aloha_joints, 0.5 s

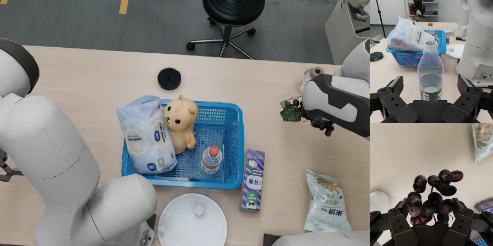R joints 12 -11 -15 -154 -4 143 68, 406 -268 161, 0 0 -100, -92 39 0, 65. L joints 36 28 46 -123 -30 69 136, 139 519 184, 19 -92 -34, -98 -20 0, 85. Camera -51 58 1055, 38 6 -92, 17 -99 0
[0.629, 0.494, 0.804, -2.144, -0.517, 1.201, 2.378, 1.00, 0.204, -0.195, -0.259, -2.684, -0.075, 2.495, 1.191, 0.76]

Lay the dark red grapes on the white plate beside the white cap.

[0.629, 0.494, 0.804, -2.144, -0.517, 1.201, 2.378, 1.00, 0.199, -0.284, -0.237, -2.679, -0.096, 2.401, 1.226, 0.29]
